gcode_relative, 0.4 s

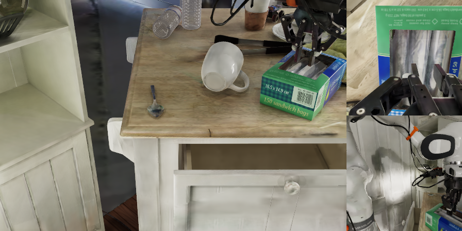R 327 -280 99, 0 1 -100, 100 6 0, 29. Camera 20 538 485, 54 -63 -55, -76 -65 0

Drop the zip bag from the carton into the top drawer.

G91 G1 X-0.5 Y-0.5 Z-13.4 A0.0 B0.0 C0.0 S29.2
